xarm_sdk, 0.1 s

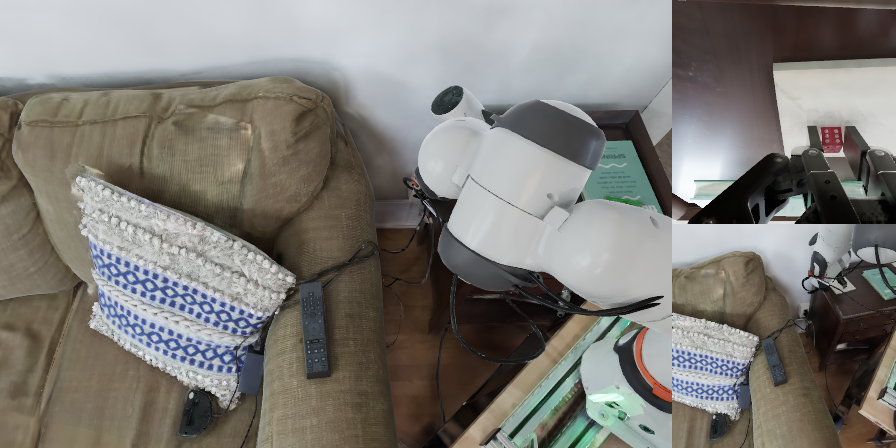R 429 -263 24, -35 -50 -79, 82 -58 0, 23. Camera 209 473 965, 36 -31 -88, -65 -76 0
arm.set_servo_cartesian([429.0, -263.5, 23.9, 179.7, 37.8, 54.6])
arm.set_gripper_position(222)

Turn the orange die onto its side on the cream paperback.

arm.set_servo_cartesian([429.2, -262.2, 25.1, 179.9, 36.6, 54.7])
arm.set_gripper_position(387)
